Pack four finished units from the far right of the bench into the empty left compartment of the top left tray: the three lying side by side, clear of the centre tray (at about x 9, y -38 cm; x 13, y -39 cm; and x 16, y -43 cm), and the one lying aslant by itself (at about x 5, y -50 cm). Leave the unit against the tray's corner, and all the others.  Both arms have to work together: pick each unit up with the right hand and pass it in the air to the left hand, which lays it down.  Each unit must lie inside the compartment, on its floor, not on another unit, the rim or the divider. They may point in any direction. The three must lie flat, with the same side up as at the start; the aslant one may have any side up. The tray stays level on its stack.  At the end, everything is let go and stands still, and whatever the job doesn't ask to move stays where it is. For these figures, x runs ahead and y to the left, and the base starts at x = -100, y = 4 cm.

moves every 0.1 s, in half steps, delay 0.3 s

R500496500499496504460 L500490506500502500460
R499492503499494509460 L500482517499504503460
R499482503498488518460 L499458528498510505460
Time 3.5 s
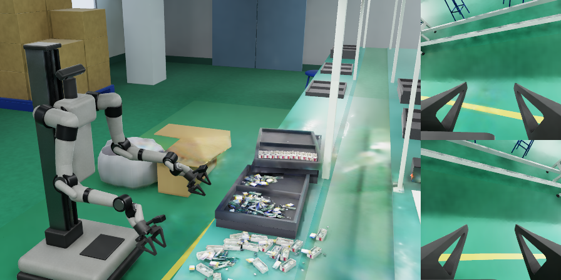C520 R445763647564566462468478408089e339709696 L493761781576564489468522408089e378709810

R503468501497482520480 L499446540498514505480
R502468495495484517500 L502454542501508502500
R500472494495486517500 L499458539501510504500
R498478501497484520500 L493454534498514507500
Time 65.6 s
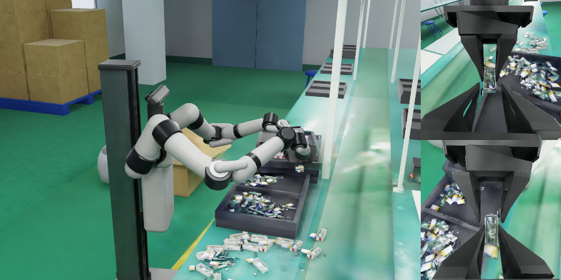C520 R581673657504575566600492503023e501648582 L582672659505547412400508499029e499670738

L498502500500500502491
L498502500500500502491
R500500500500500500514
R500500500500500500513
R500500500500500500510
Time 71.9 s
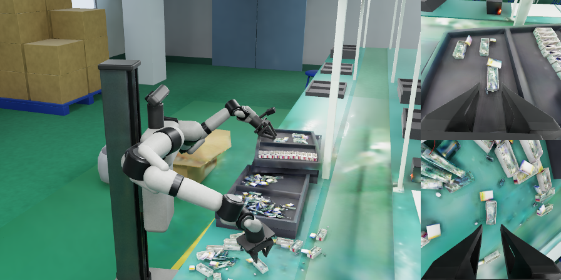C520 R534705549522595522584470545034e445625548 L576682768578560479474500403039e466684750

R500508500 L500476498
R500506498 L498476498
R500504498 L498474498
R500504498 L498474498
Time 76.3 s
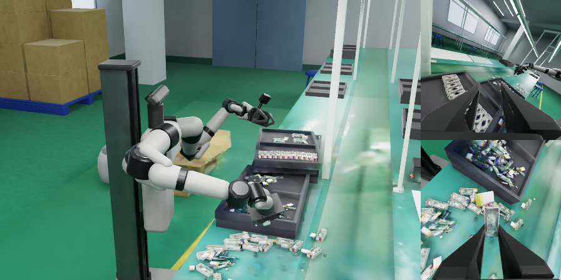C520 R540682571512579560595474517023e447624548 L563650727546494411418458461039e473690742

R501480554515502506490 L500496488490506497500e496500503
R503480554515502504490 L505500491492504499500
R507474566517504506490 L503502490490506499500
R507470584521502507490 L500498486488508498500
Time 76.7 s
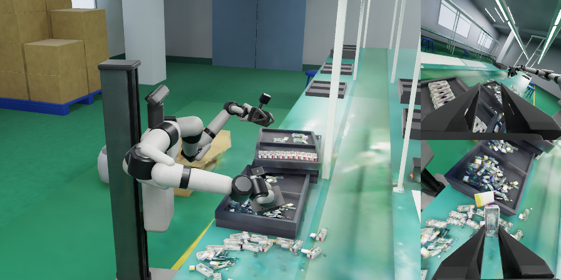C520 R540679583508573568597478511023e448624549 L561646723539485409414459470039e474691741

R505476556515502504490 L503498492492506497500
R503478554515502504490 L503496490492506497500
R505474566519504508490 L500494486490508497500
R504470580521504507490 L498494482487510496500
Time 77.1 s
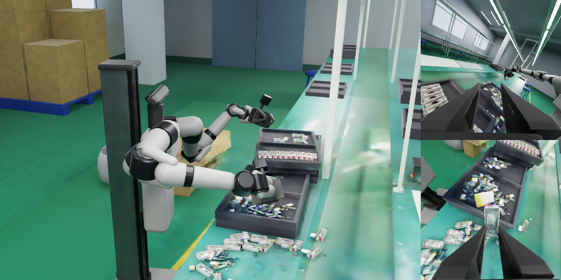C520 R542675594508565576598481506023e449625549 L561646721535480408413458476039e475692740

R503478556515502504490 L498498488490506497500
R503478554515502504490 L501496490490504497500
R505476566517504508490 L500494486490506497500
R503470582521502507490 L500494482490510497500
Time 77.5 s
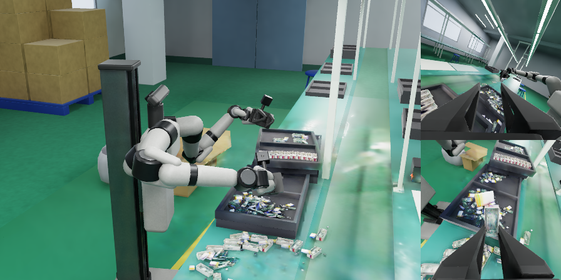C520 R543671606508556583599486500023e451626549 L560644718529473408410459483039e476693738

R502476558515502504490e514518496 L500498488492506499500
R503478554515502506490e514520496 L500496486492506497500
R504478564519504508490 L500496484490506497500e499506496
R500478579521504509490 L499494480490508497500e501506494
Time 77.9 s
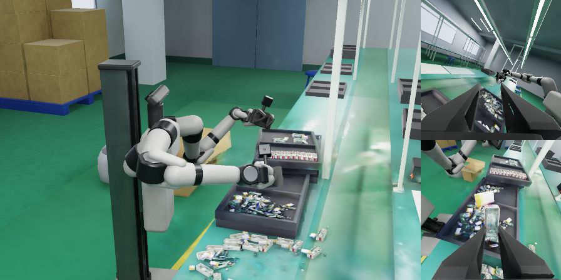C520 R545666618509547588599490496023e454629549 L560643716524467409409459490039e477694737

R497478557515500506490 L503500490494504499500
R501480554515500506490 L502502488494504499500
R504476564519504508490 L502498482492506497500
R503470580521504507490 L501496478490506497500
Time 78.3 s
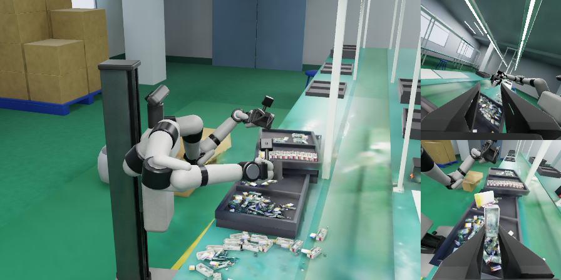C520 R546663629510536593599497490023e459633549 L559641713519461410408461498039e478695735

R498476559515500506490 L500496486494504497500
R499476557515500506490 L502496486494504497500
R502474564519504508490 L502496482492506497500
R500470579521504507490 L499494478490508497500
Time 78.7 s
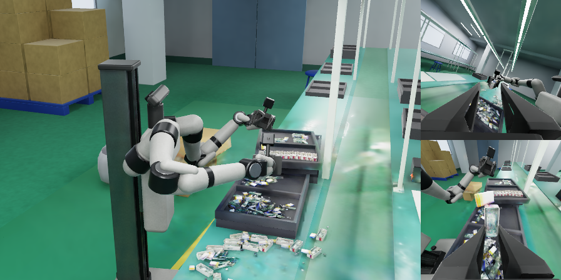C520 R548659640511526596599502488023e463637550 L558640710515456411407463503039e479696733

R495478557515500504490 L500496486494504499500
R497480557515500506490e530534512 L502496484494504499500
R503476566519504508490 L501496480494504499500
R499470581523502509490 L501498476492506497500
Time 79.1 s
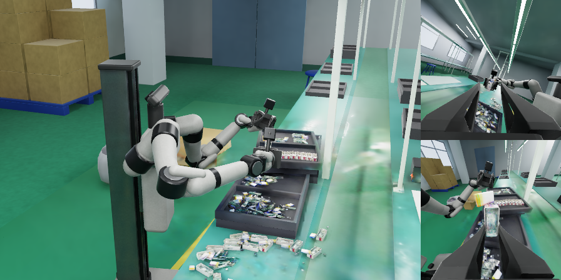C520 R549655652514516598599508485023e469642552 L557639707510452413407465509039e480697731

R493476557515500506490 L502498486494504499500
R497480553515502506490 L502498486496502499500
R502478562519504508490 L502496484496502499500
R500474579524502511490 L501498480494504499500
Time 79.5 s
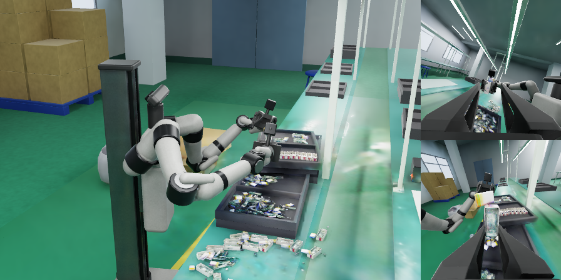C520 R550651664516505599598514483023e476649556 L557638704506448415407466514039e481698729

R501478552515500508490 L502500488
R504478544515502504490 L503500490
R506482544515504504490e527538533 L505500491498500500500
R500482548515502506490 L505502489
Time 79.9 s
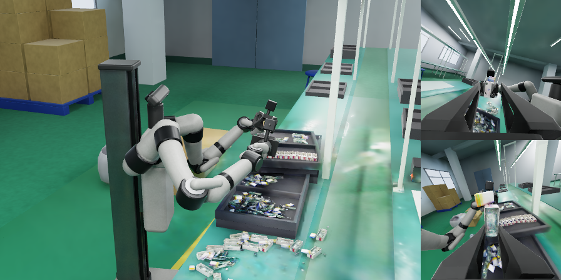C520 R551647676519495598596522482023e483656563 L556637701503446416407468517039e482699727

R499484540513502506490 L505502491498500500500
R504486530511502505490 L503502494
R499490524508500503490 L503502494498500500500
R502490518506502501490 L505502493
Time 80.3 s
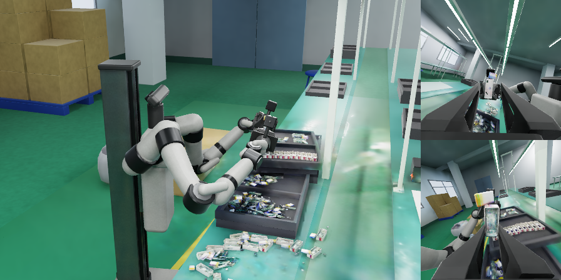C520 R552645683522488597595526481023e487661567 L556637700503445417407468518039e482700726

R500492516 L505502495
R500492514506502501490 L506502497
R500492514506500501490 L505502495
R502492516506500501490 L505502495
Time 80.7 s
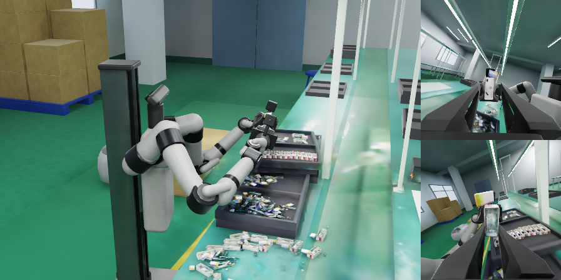C520 R552643687523485596594529482023e489663571 L556636700502445417407468519039e482700725

R502494514 L501502496498500498500
R499494508
R500496502
hold
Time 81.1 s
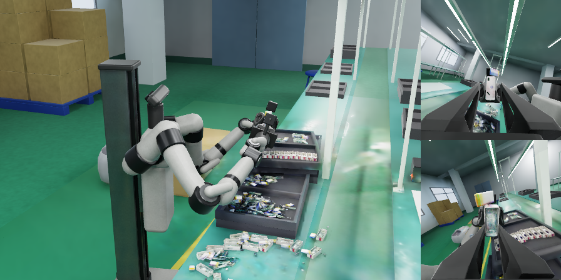C520 R552642690524482596594530482023e491665573 L557636699502444417407469518039e482700725

hold
hold
hold
hold
hold
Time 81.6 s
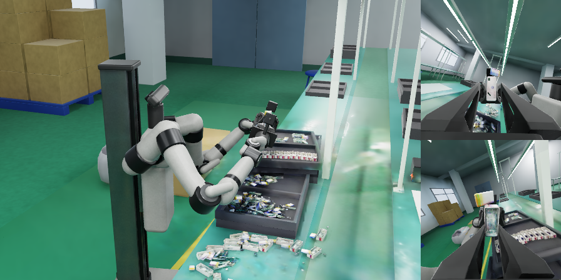C520 R552642690524482595594530482023e491665573 L557636699502444417407469519039e483700725

hold
L499496490
L495492480
L494492471502498500500
L492490467
L494492469
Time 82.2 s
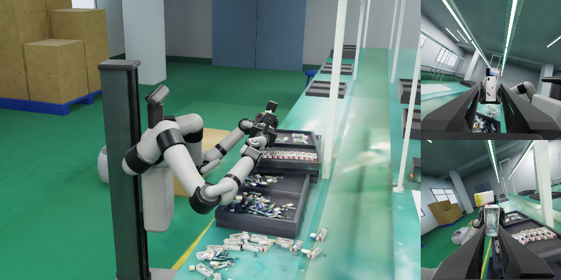C520 R552642690524482595594530482023e491665573 L556636697502444417406470519039e483701724

L496496472
L499498480
L498500486
L499502494500500500476
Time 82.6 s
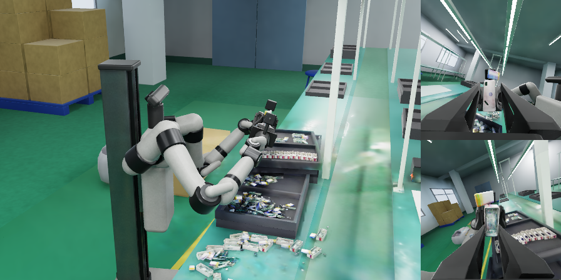C520 R552642690524482595594530482023e491665573 L555633691502444417406471517039e483702720

L500502498500500500476
L500504500500500502487
L498502500500502502492
L498502500498500500492
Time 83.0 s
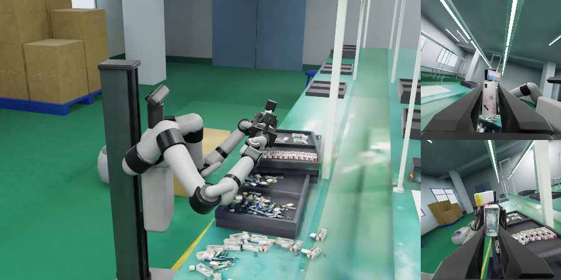C520 R552642690524482595594530483023e491665573 L555633689503444417406471517023e484703719

L500502500500500500492
R500500500500502502514
R500500500502500502512
R500498500502500500510
R496498501
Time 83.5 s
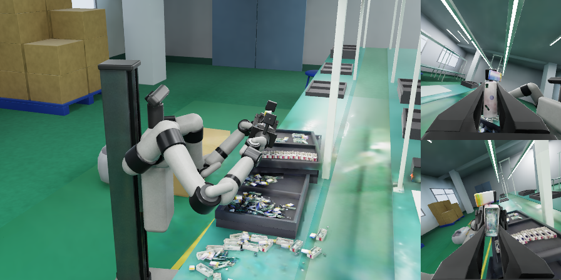C520 R552642690524482595594530482025e491665573 L555633689503444417406471517023e483703719

hold
hold
R496500486 L502504516
R494498471 L504508534502498502490
R493488450 L514516557511490507490
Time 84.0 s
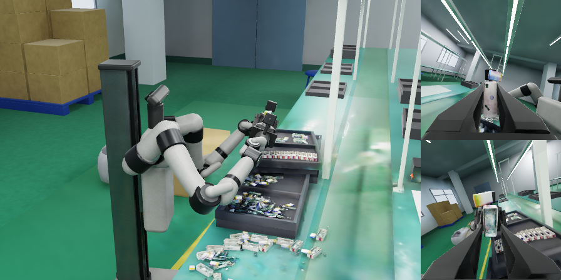C520 R553642690525482595593531482034e490665572 L555633689502444417406471517023e483703720

R492480439 L520520572519484510490
R490478443 L519522566519486510490
R491472447 L518522556519486510490
R491462447 L517522552521484509490
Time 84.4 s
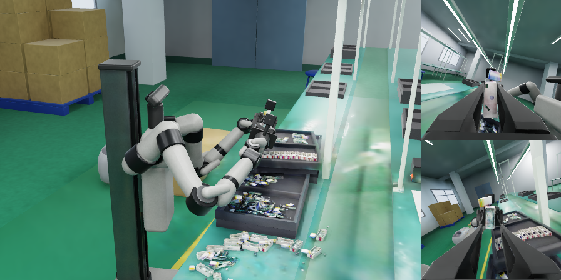C520 R552639682524480595594530482034e487663568 L556635698507449414406468512023e482700725

R491462449 L517520550521484509490
R491472463 L520524558524482511490
R490480473 L521528568528478512490
R492488485 L515518551519484510490
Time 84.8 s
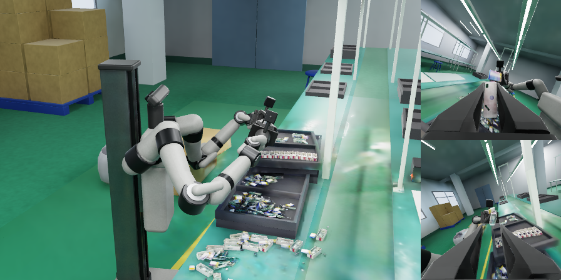C520 R551632671525479595593531482034e481658561 L559639707517463409408462498023e479695734

R495496495 L514518547519486510490
R494500503 L518524560526480513490
R494500503 L515518551519484510490
R496500503 L514514549519484508490
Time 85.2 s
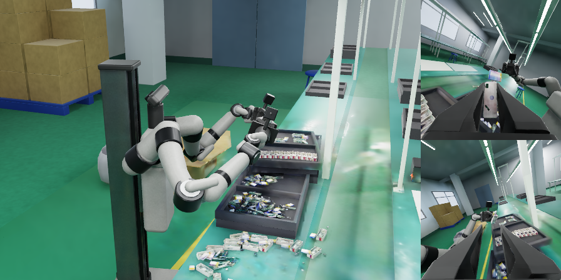C520 R550629667525480595593531482034e479654558 L562643716529478407411458483023e477689742

R494500503 L520524560526480511490
L515520551519484510490
Re497484496 L513512551519486508490
Re497482496 L518522562526482511490
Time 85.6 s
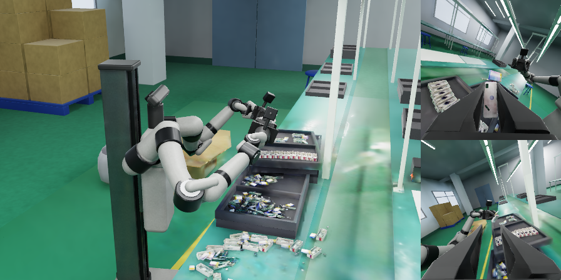C520 R550629668525480595593531482034e479654558 L566649727542497409418455464023e474683747

L515516553519484508490
R504498497 L512510549519484506490
L516522562525480509490
L513514553521484505490
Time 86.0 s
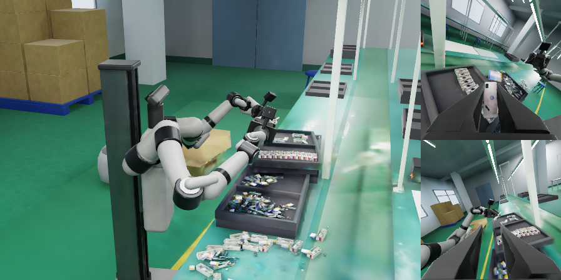C520 R548629668524481595594531483034e478652558 L569652737550513414426456450023e472676752

R504502497 L515510551521484505490
L519520566526480511490
L515516554521482507490
Re498484498 L515514551521484507490
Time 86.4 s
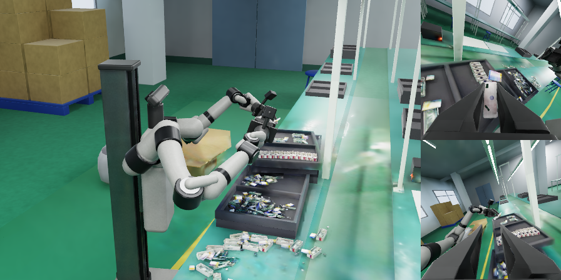C520 R549629668524481595594531483034e478652558 L571656746557528423434461436023e472672754

Re498484498 L518524562528480511490
L515516553521484507490
L515514551521484505490
L518524564526480511490
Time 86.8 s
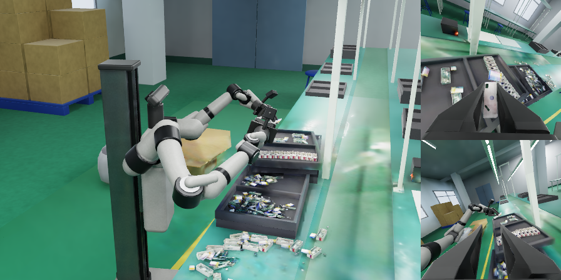C520 R549629668524481595594531483034e478651557 L574659756562542434443467425023e471667756

L513516553519484508490
L513510553521484505490
L519516566527480509490
Re498486498 L515512553521484507490
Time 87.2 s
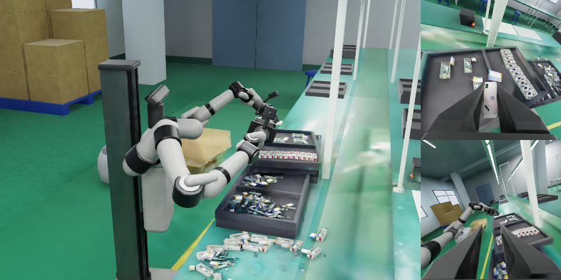C520 R549629668524481595594531483034e478650557 L577664766565555448453476415023e472662758

Re498484498 L515508551521486505490
L518516564527482507490
L513514553521484505490
L509522541517488504490
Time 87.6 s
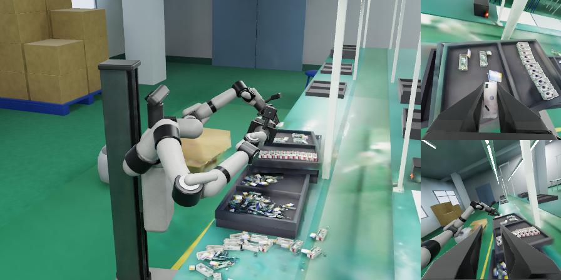C520 R549629668524481595594531483034e478649557 L579668774566565462462485409023e473658758

L512538545519486506490
L509542541515488504490
L503540524508494501490
L502544512
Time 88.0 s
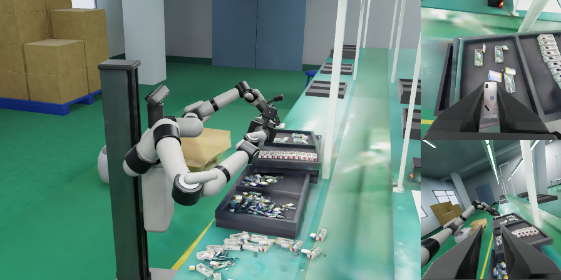C520 R549629668524481595594531483034e478648557 L582676784564573479472497404023e475656758

Re498486498 L501544508502496498508
Re498484498 L501540506
L503514506502500498514
L501502506502500498512
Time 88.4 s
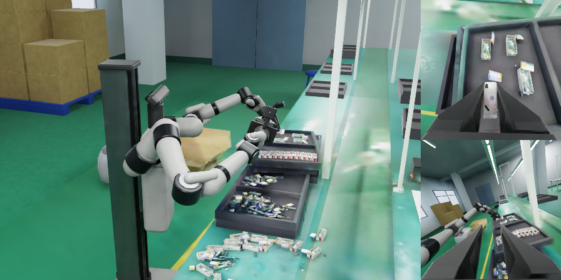C520 R549629668524481595594531483034e478647557 L582685785565574481474498403023e475658758

L499500506502498500508
L499502506
L501498506
L501496506
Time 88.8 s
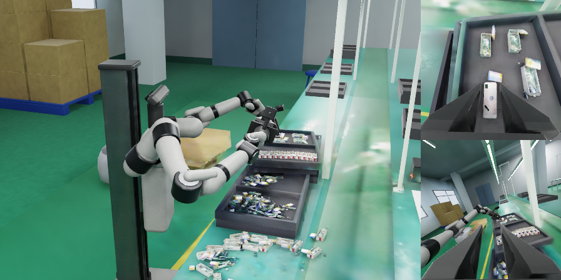C520 R549629668524481595594531483034e478646557 L582686786565574481474499404034e474660758

L499486506
L499474504
L496448503
L496424503
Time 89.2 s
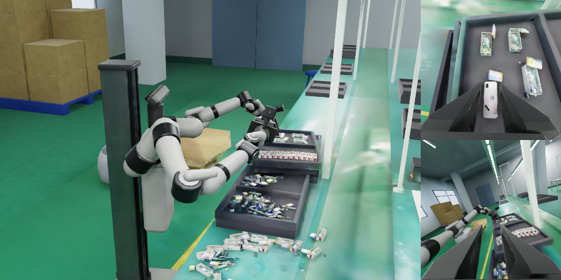C520 R549629668524481595594531483034e478646557 L582686786565574482474499404034e475659758

L498426502
L498440500
L496454501
L496460501
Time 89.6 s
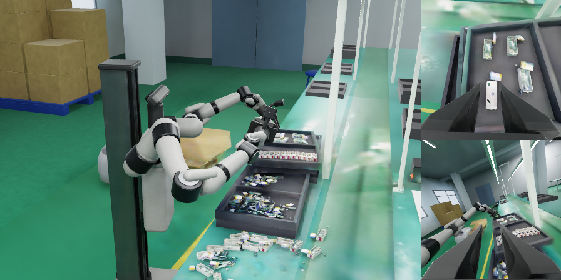C520 R549629668524481595594531483034e478646557 L582675786565574484474502403034e475655758

L496462503
Re498486500 L496470501
Re498484500 L498476500
L498484500
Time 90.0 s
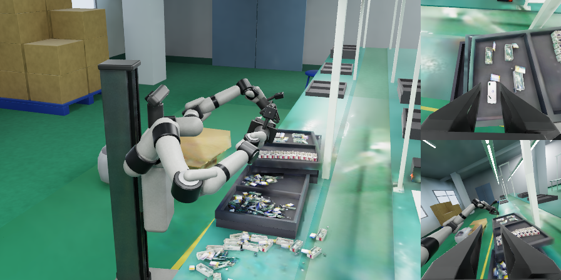C520 R549629668524481595594531483034e477646557 L581668787565574484474501403034e476650759

L498482500
L498486498
L498486500
L498480498
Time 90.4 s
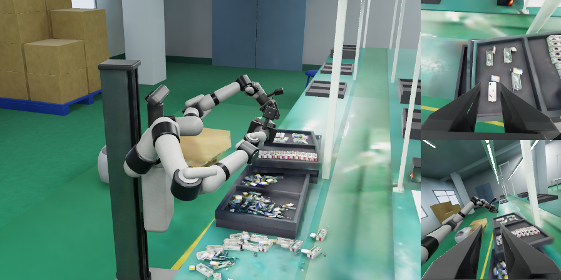C520 R549629668524481595594531483034e477644557 L581664787565574484474501403034e476648759

L498488498
L498494498
hold
hold
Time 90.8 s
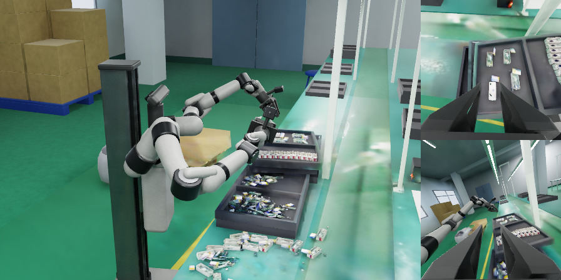C520 R549629668524481595594531483034e477644557 L581661787566574484474502403034e476647759

hold
hold
hold
hold
hold
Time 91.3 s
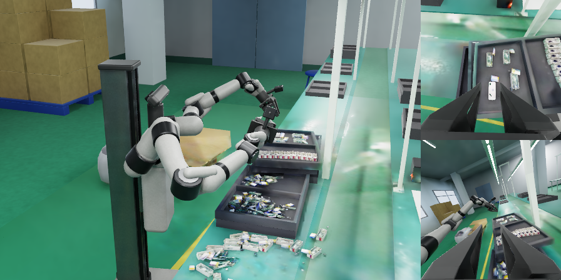C520 R549629668524481595594531483034e477644557 L581661787566574483474501403034e476646759

hold
hold
hold
hold
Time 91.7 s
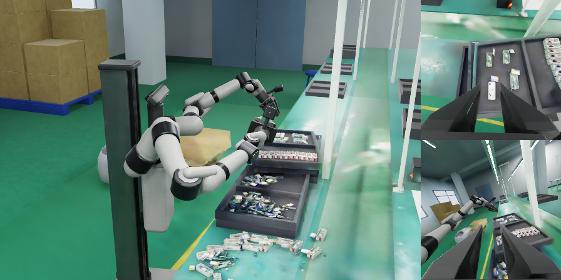C520 R549629668524481595594531483034e477644557 L581661787566574483474501403034e476646759

hold
hold
hold
hold
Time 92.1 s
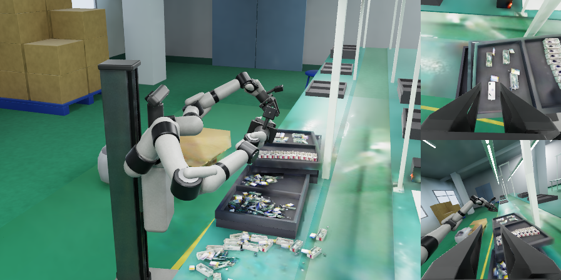C520 R549629668524481595594531483034e477644557 L581661787566574483474501403034e476646759

hold
hold
hold
hold
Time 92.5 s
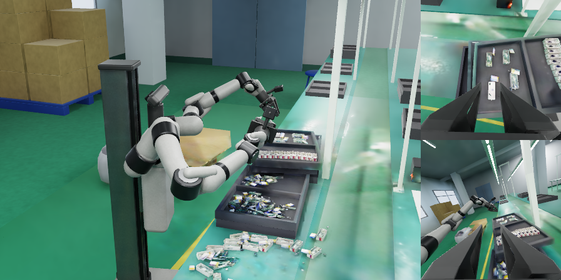C520 R549629668524481595594531483034e477644557 L581661787566574483474501403034e476646759

done
